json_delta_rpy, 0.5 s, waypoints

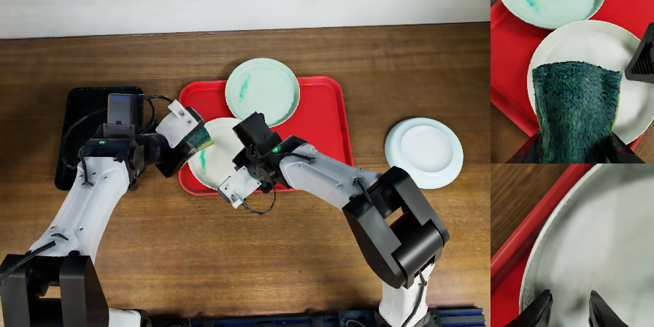R 346 20 25, 26 28 -93, 65 66 38, 25. L 369 144 133, 40 -50 -77, -77 -63 1, 36. Camera 24 33 901, 36 -1 -93, -4 -100 -1

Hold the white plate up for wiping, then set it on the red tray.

{"right": {"position": {"x": -2.2, "y": -3.9, "z": -6.0}, "rotation": {"roll": -1.0, "pitch": 1.3, "yaw": -0.5}, "grip": 0.23}, "left": {"position": {"x": -0.7, "y": 0.8, "z": 0.9}, "rotation": {"roll": 0.1, "pitch": 0.0, "yaw": 0.1}, "grip": 0.27}}
